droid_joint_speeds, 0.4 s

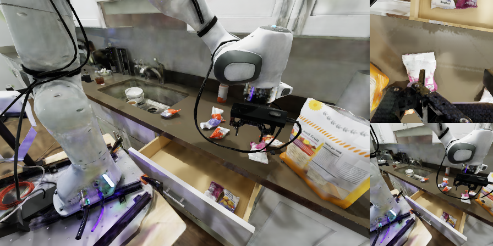R joints -4 10 -34 -128 18 141 -69, 453 -336 127, 12 0 -99, -33 94 -4, 78. Camera -8 -485 481, 56 60 -57, 73 -68 0

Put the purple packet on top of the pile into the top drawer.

[-0.14, 0.33, 0.11, 0.55, 0.11, -0.27, -0.15, 0.00]
